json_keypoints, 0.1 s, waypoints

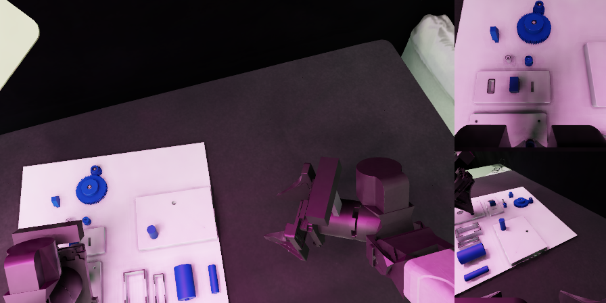R 335 -159 108, 56 72 -42, 79 -61 0, 73. L 347 195 35, 56 -9 -82, -17 -99 0, 10. Camera 158 -2 769, 44 -15 -89, -32 -95 1
{"right": {"points": [268.2, -245.0, 157.8, 298.0, -130.2, 107.8, 371.9, -187.2, 108.2]}, "left": {"points": [279.2, 206.2, 133.7, 344.1, 180.3, 35.1, 349.1, 209.6, 35.1]}}

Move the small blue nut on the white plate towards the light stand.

{"right": {"points": [267.0, -244.1, 157.6, 297.2, -129.2, 107.6, 371.3, -186.9, 107.9]}, "left": {"points": [279.3, 206.3, 132.9, 343.5, 173.2, 34.6, 350.8, 216.7, 34.6]}}
